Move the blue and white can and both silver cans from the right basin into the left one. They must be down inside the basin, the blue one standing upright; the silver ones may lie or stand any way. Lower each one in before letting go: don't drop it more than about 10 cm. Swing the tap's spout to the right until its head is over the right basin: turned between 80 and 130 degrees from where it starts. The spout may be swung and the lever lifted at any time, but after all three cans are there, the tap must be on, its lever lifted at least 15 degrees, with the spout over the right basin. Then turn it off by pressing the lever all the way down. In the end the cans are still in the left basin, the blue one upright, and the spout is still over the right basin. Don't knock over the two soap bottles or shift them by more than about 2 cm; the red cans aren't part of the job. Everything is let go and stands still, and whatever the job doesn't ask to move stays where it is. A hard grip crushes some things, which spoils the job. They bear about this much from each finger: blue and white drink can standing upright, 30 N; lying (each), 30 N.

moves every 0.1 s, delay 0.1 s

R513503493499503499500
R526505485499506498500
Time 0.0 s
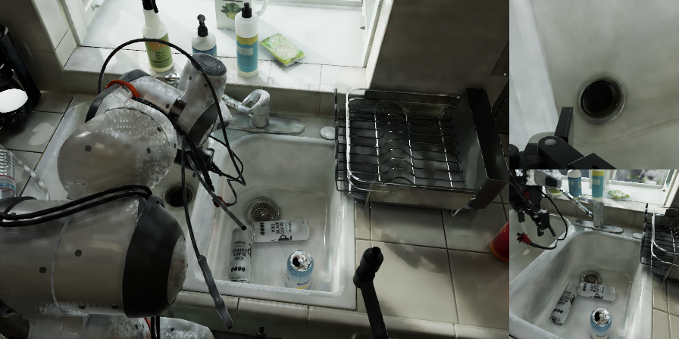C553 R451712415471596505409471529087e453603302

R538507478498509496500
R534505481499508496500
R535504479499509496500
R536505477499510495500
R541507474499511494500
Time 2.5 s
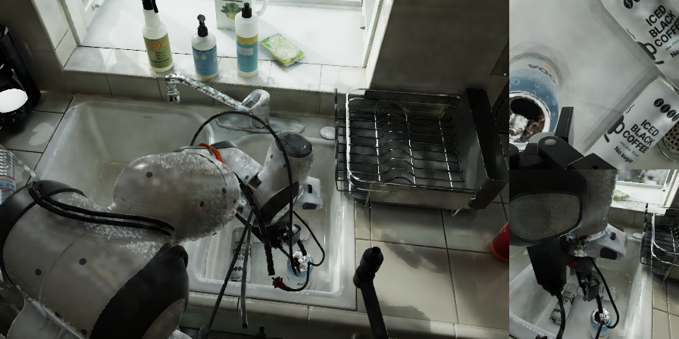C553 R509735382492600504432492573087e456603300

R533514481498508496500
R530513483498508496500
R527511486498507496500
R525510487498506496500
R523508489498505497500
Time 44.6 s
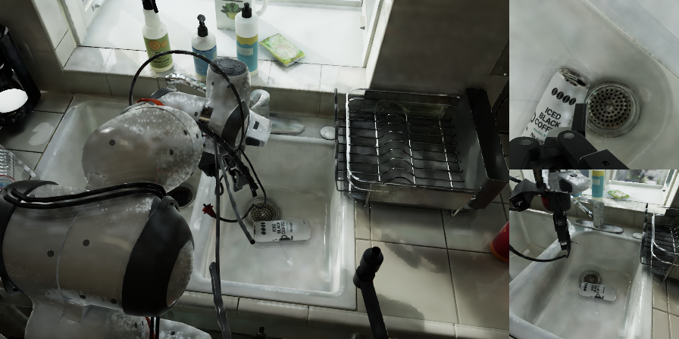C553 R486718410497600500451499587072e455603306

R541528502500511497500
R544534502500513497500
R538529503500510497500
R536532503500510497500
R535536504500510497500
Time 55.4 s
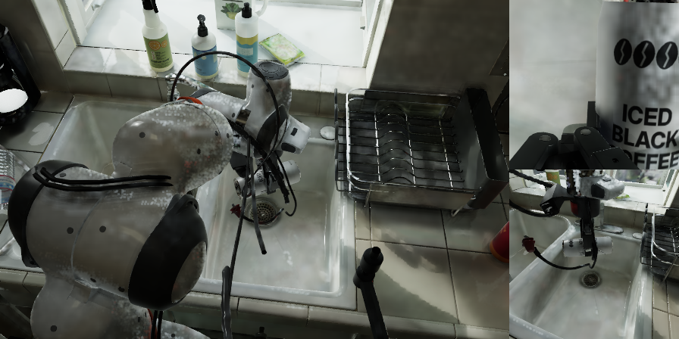C553 R506718409501600499464501593056e459603310

R500502500
R500502500
R500502500
R500502500
R500502500
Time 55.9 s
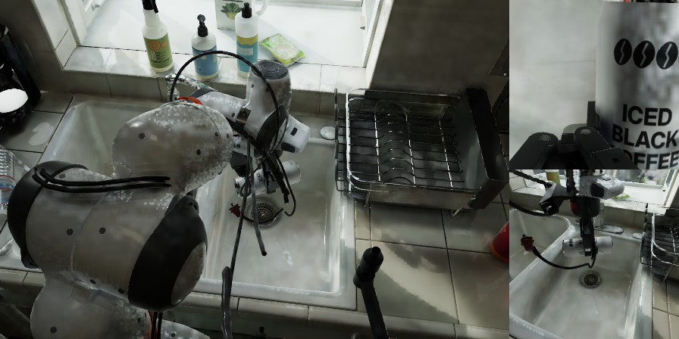C553 R506718409502600499466501594056e459603310

R500502500
R500502500
R500502500
R500502500
R501502501
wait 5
R487495505500494500500
R473490508500489499500
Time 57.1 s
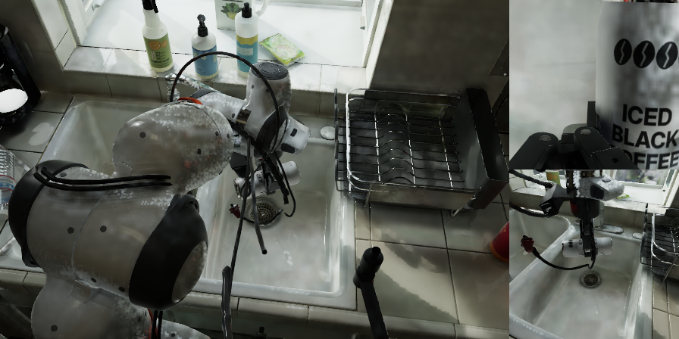C553 R505719409501600499465502594056e458603310

R464486510499485499500
R456486510499482499500
R453488508499482500500
R452490506499482500500
R464493502499486500500
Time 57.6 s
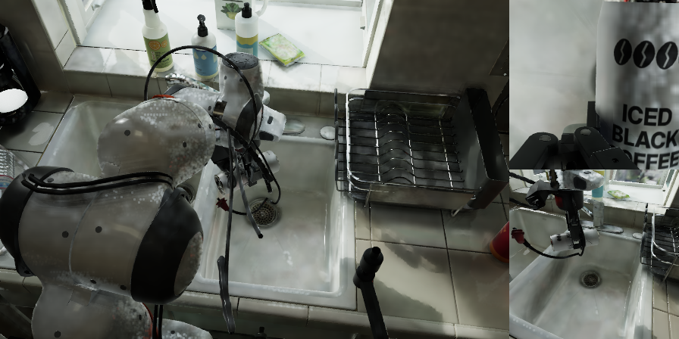C553 R492717414503600498450503587056e457603310

R464494501499486500500
R462495501499485500500
R456495502499483500500
R464495500499486500500
R463496500499486500500
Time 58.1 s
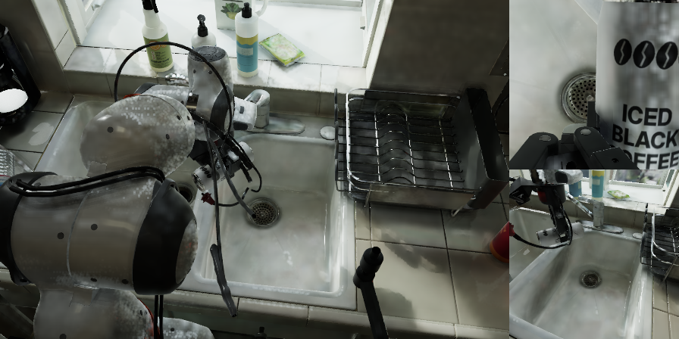C553 R477716418504600499436504577056e455603310

R462496501498485500500
R457496502498483500500
R464496502498486500500
R463497504498485500500
R462499506498484500500
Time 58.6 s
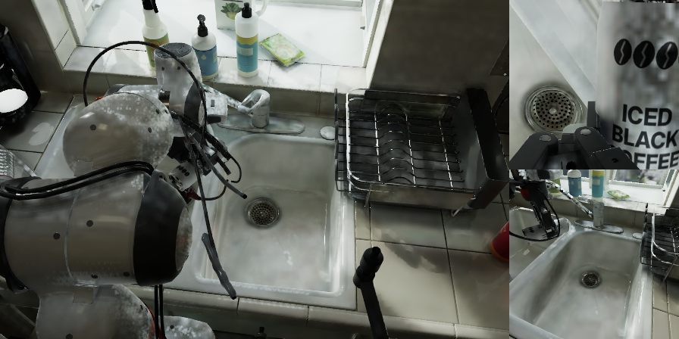C553 R463716420505600499425505565056e453603310

R458500508498482499500
R468500507498486499500
R471510508498484499500
R473519509498481499500
R476521509498482500500
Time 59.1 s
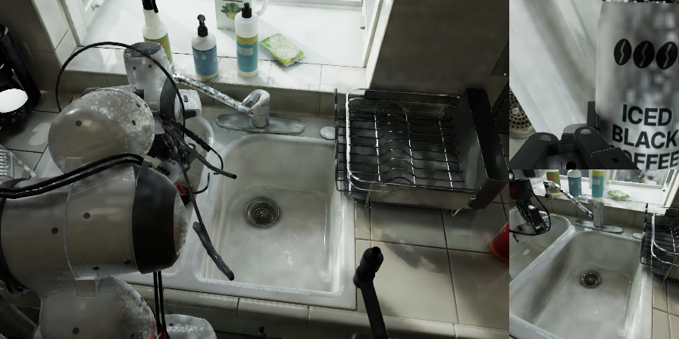C553 R449717421506600498414506551056e452603313

R481531510499482500500
R487538510499481500500
R491544508500481500500
R494549506500481500500
R496551503500481500500
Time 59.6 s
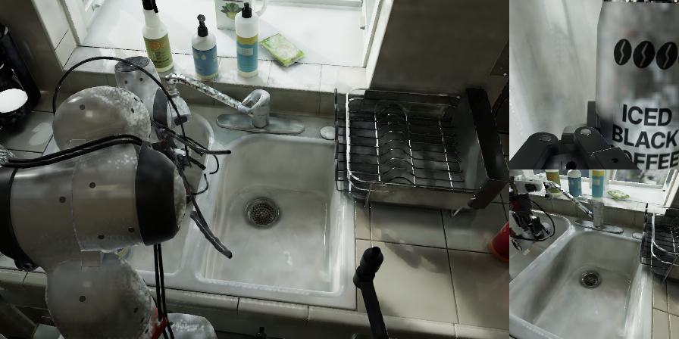C553 R444731423508600498405508529056e450606322

R497549502500482500500
R497538501500485500500
R497532502501490500500
R498527502501494500500
R498524502501496501500
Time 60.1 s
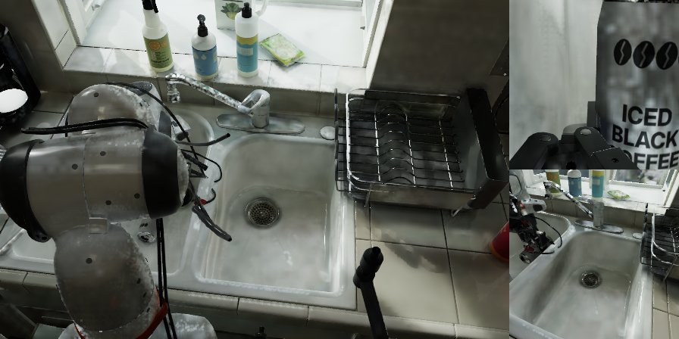C553 R443746423509600497402510515056e450609332

R498521501501497501500
R498518501501497501500
R499514501501497501500
R500512501
R500510502
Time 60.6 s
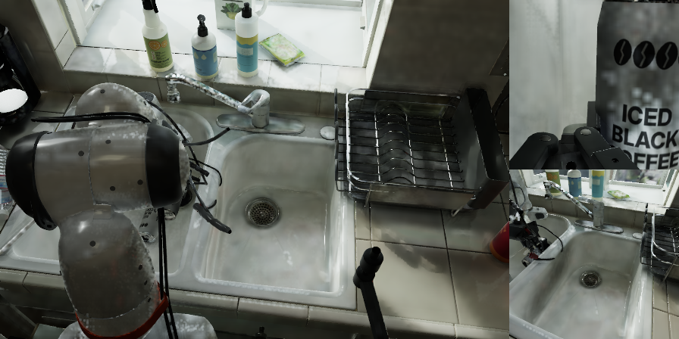C553 R443753423509600497401509513056e449611337

R500510502
R500510502
R501508502
R501505502
R501503502
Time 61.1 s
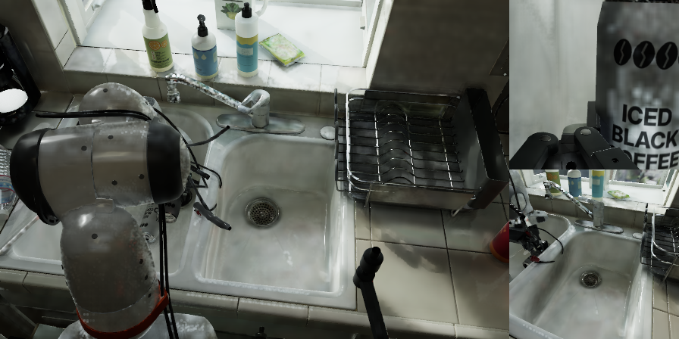C553 R443756423509600497401509513056e449612339

R501501502
R502500502
R502500501
R502501500
R502501499
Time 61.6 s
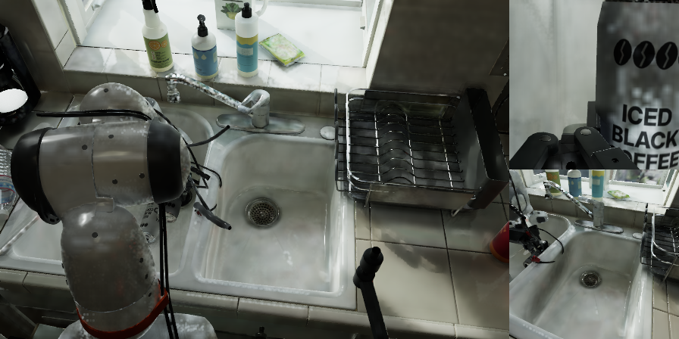C553 R443757424509600498401509512056e449612339

hold
hold
hold
hold
hold
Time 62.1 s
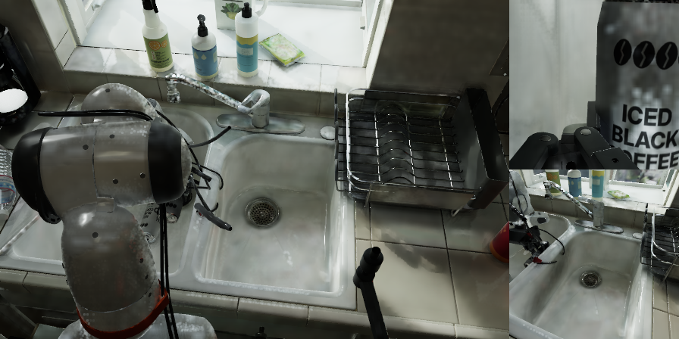C553 R443757424508600498401509512056e449612340

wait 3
R499514500
R500529500
R501543500
R501539500
R502542501
R503540503
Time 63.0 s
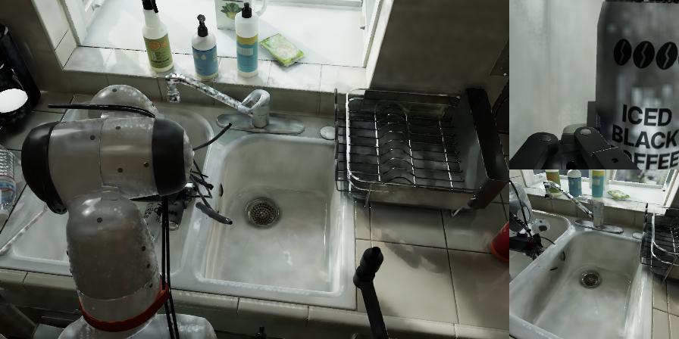C553 R442768422507600498401508509056e449616346

R504538505501503499500
R504529507501503498500
R503525508500503498500
R502521509500502498500
R502519509
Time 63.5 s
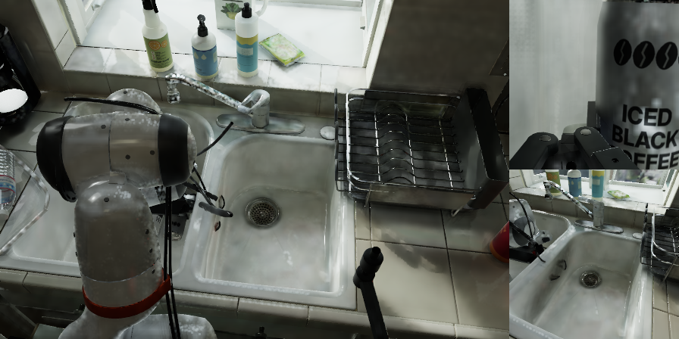C553 R443779421507600498401507510056e449622354

R502518508
R502516507500502498500
R502512507500502498500
R502511507501502498500
R502511508501502498500
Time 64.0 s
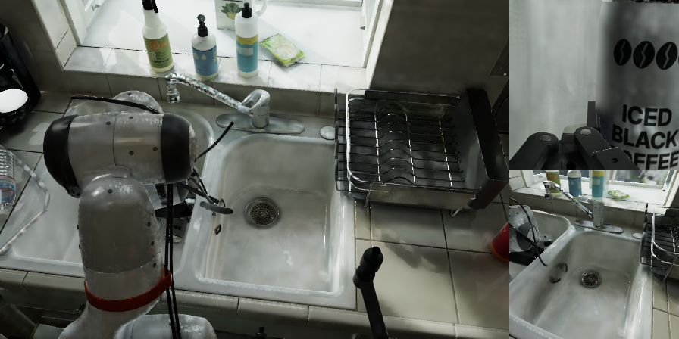C553 R443783422506600498401507510056e449625357

R502512507501502498500
R502512507500503497500
R502510506500503497509
R502507507500502497509
R502504507500502498507
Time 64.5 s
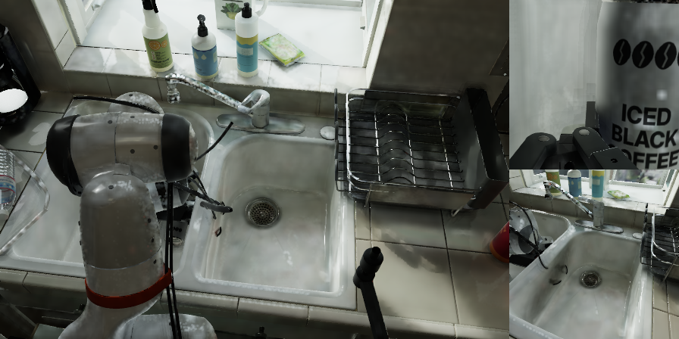C553 R443786422506600498401507510062e449627359

R502503507501502498500
R503503506501502498500
R503503505500502498500
R502503504
R501502503
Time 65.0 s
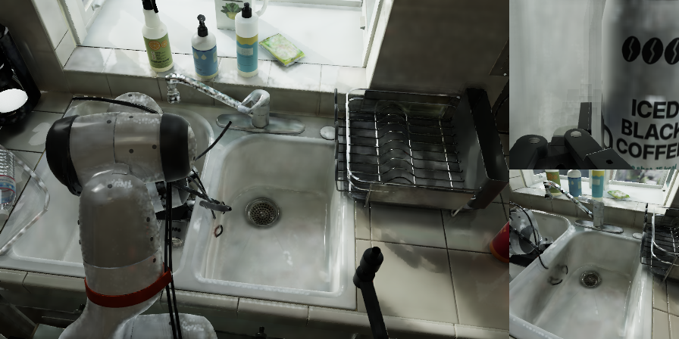C553 R443787423507600499401507511065e448627360

R500501502
hold
hold
R501499498
R501499498
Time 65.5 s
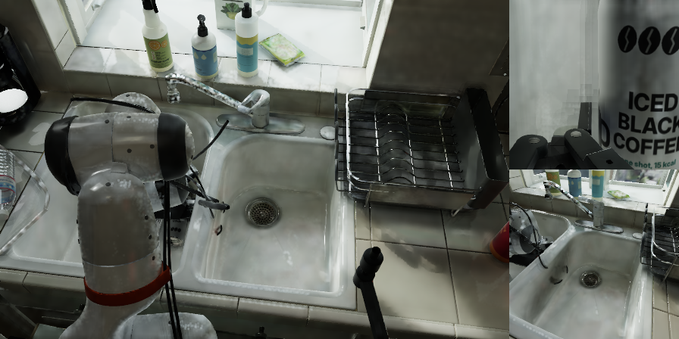C553 R443787424508600499401508512065e447628360

R501499498
R501499498
hold
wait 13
R498474500
R497450501
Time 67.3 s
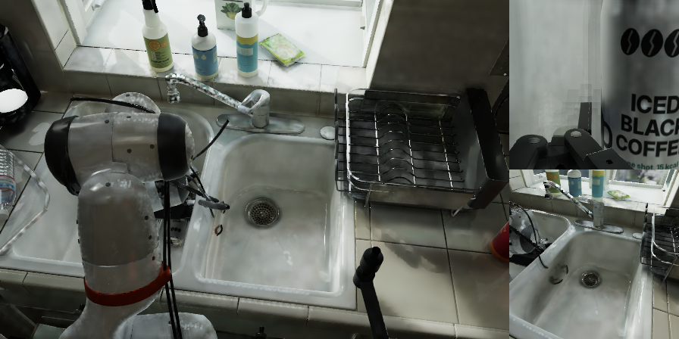C553 R444787424508600498401509512065e447627359

R496428502501505500500
R496415501501510501500
R496412498501514503500
R496414495501516503500
R496417495501517503500
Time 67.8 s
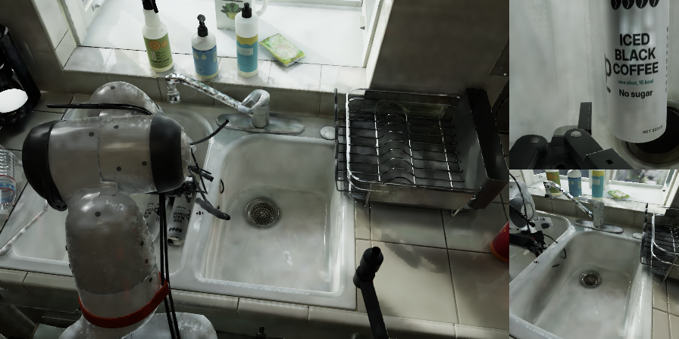C553 R444761428510599498403510520065e448616345

R496420496501518503500
R495422498501518504500
R494422501501517504500
R493423504501517504500
R494423506502517504500
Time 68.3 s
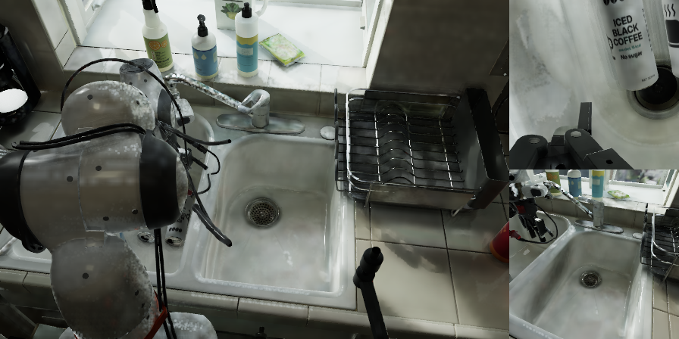C553 R445729428508600498409509540065e450606325

R494424508502517504500
R494424509501517504500
R493424510501517504500
R493425512501517504500
R492425513501517504500
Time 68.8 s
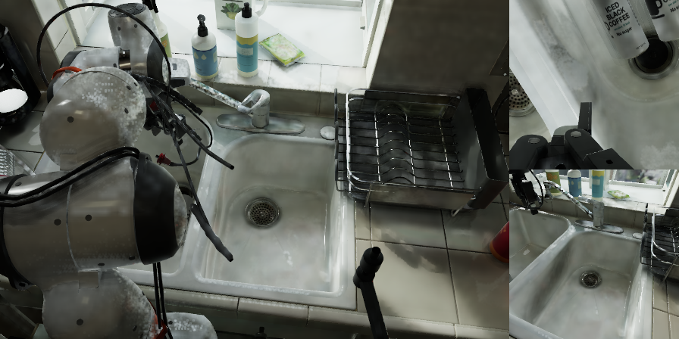C553 R446698429507600499419507559065e451604314

R492426514501517505500
R494430526500518505500
R496435537500519505500
R497456549500517505500
R498478559500515505500
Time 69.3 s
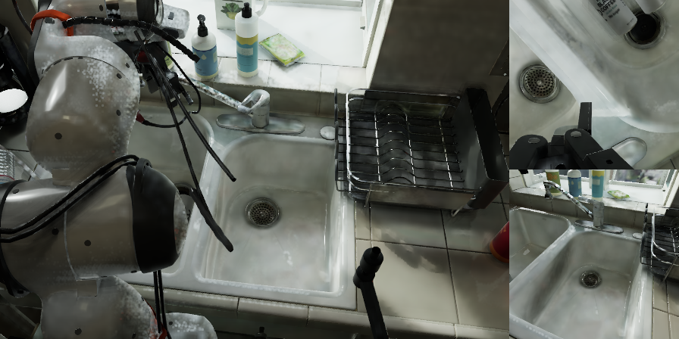C553 R448668433506600500435504576065e452604313

R499495565499513505500
R497505557498510505500
R497509557498509505500
R498510558499509505500
R499510561500510505500
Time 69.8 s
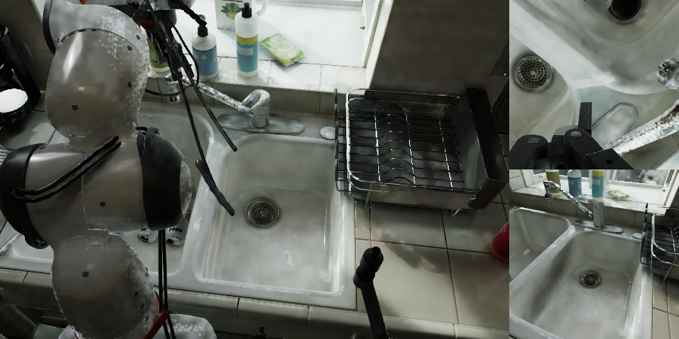C553 R451663448505600500447503585065e451607328

R498510553500508505500
R495525542500507505500
R492538531500507504500
R491548524500508504500
R490543522502507504500
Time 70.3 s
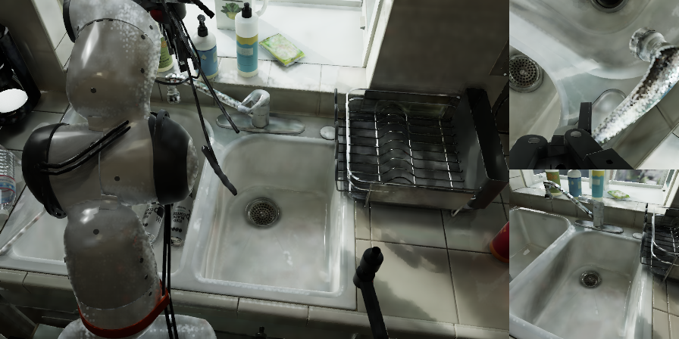C553 R454669460504600498457503590065e452613341

R490542518502504504500
R490538514502502504500
R490535512503501504500
R490533511503501504500
R489530510503501504500
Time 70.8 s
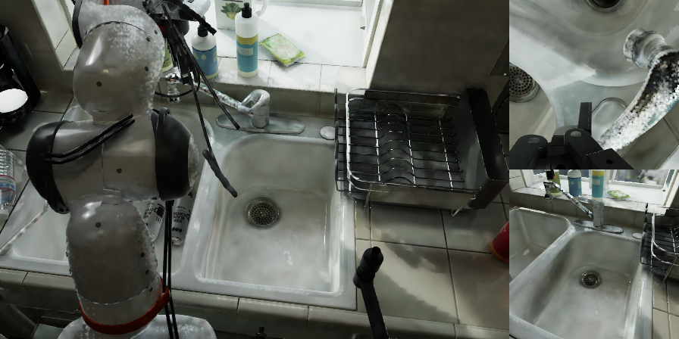C553 R454679462504600498460504592065e452614343

R489526509502501504500
R489523509502501504500
R490521509503500504500
R490521510503500504500
R490522509503500504500
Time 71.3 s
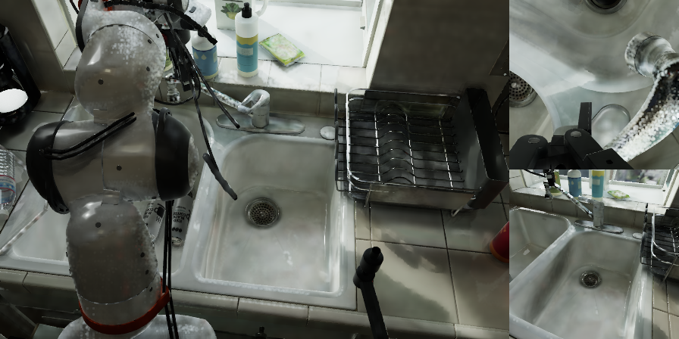C553 R454684462504600498461504592065e452614343

R490520508502500504500
R490517508502500504500
R490514508502500504500
R490513508502500504500
R490513508502500504500
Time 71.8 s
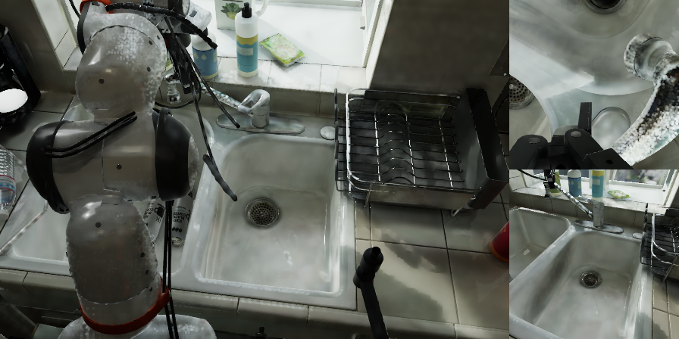C553 R454687462503600498461503592065e452614343

R492511508502500503500
R495507506
R497504505
R498501503
R499499502
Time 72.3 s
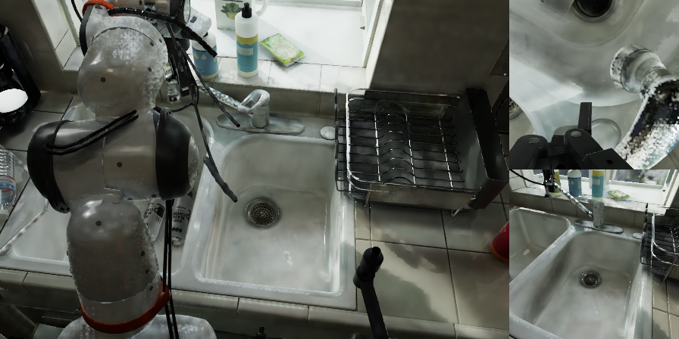C553 R452690464500600500461500592065e452615344

hold
hold
hold
hold
hold
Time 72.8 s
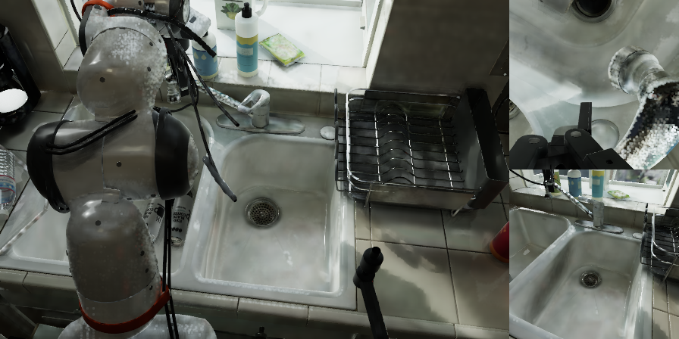C553 R451690464500600500461500592065e451615344

hold
hold
hold
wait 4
R502501484500495500500
R505501470500490500500
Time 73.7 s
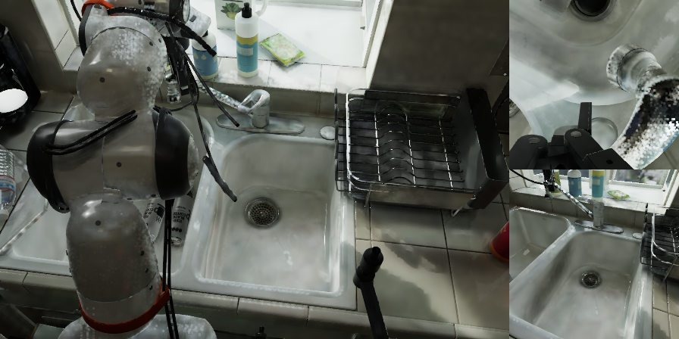C553 R451689464500600500460500592065e451614343

R507501458500487500500
R511499448500486500500
R515498442501485500500
R518498441501485500500
R524498440501485500500
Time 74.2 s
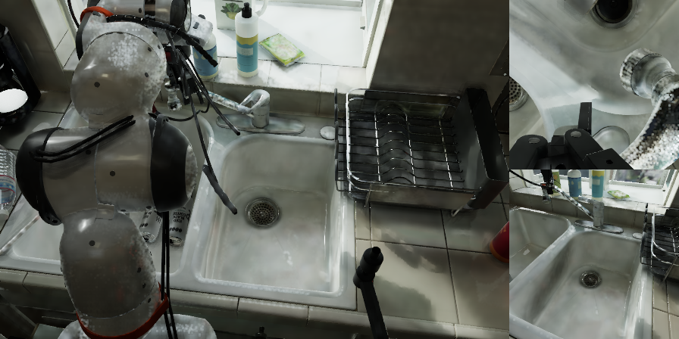C553 R453690454500600499445501584065e452610335

R529499440501484500500
R530500443502485500500
R533502445502484500500
R534502447502484499500
R534503450502485499500
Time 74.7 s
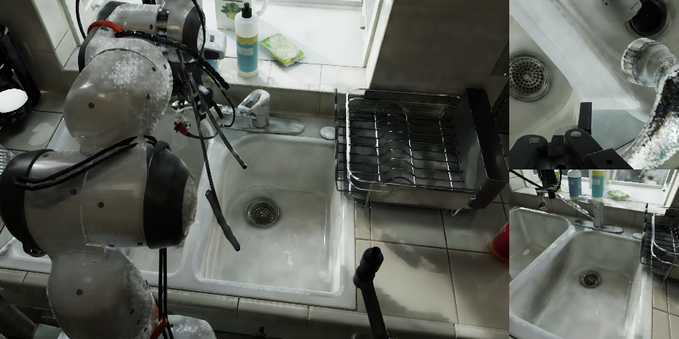C553 R462689439499600499429500571065e454605321

R538503454502484499500
R541503456502484498500
R542503460502484498500
R545503464502484497500
R548503467502484497500
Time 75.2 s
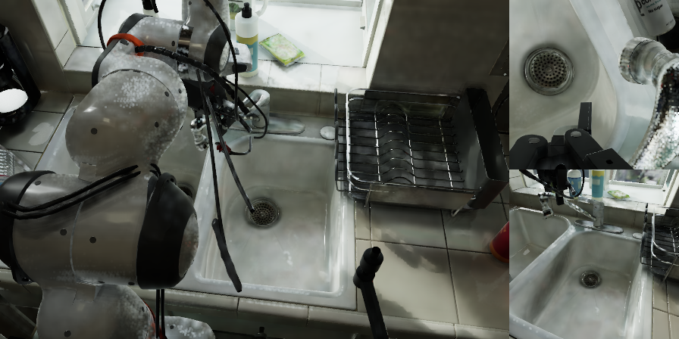C553 R475689426497600499417498555065e455603310

R548503470501484497500
R550503475501484496500
R552503478501484496500
R550502481501484496500
R552502485501484497500
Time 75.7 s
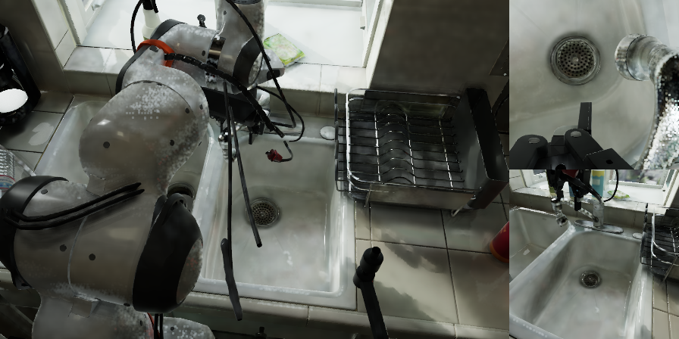C553 R491689420497600499407497537065e457603307

R552502489501484496500
R551502493500485496500
R540502496500489496500
R536502500499490496500
R532502502499491496500
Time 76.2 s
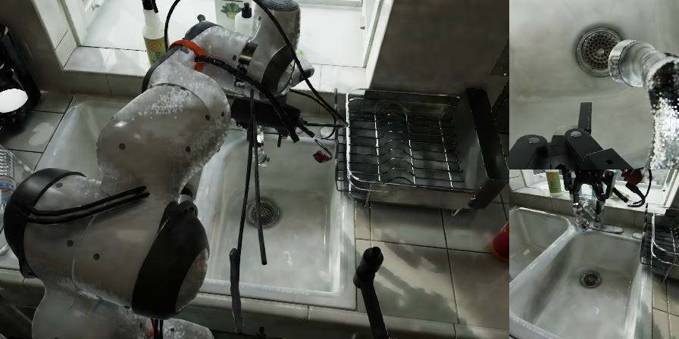C553 R506689417497600501402497519065e459603308

R531502503499492496500
R529502503499494497500
R527502503499495497500
R524502502499496497500
R521501502499496498500
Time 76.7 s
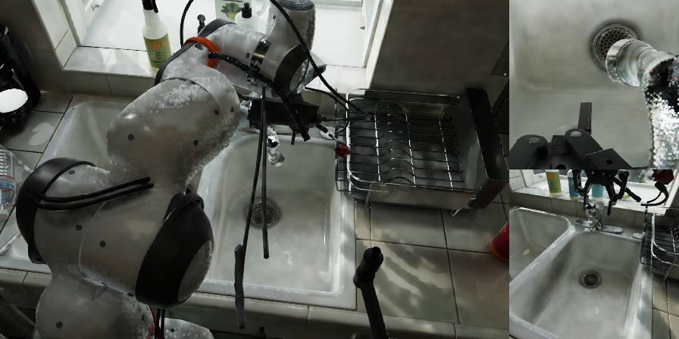C553 R512689418498600501401498511065e460604311

R519501502499497498500
R519501502499497498500
R517501501499497499500
R514501501
R511501500
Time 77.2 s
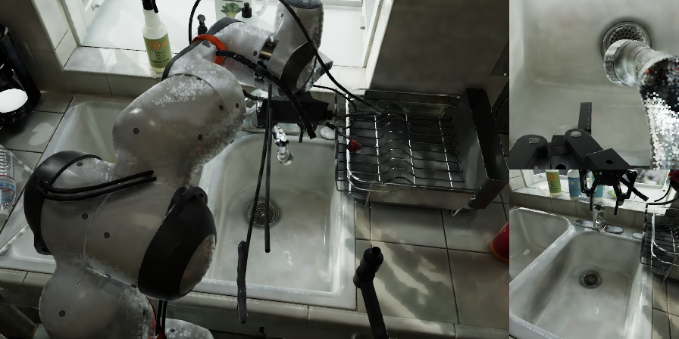C553 R516689419499600501400499506065e461604314

R508501499
R507501499
R506501498
R506501498
R504501498
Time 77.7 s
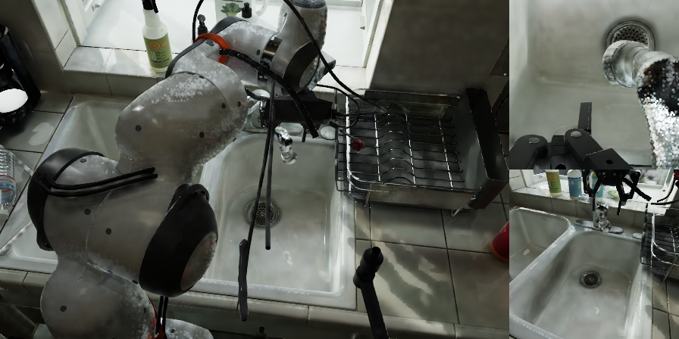C553 R518689419499600500400499505065e461604315

R502501498
R500500498
R499500498
R498499499
R498499499
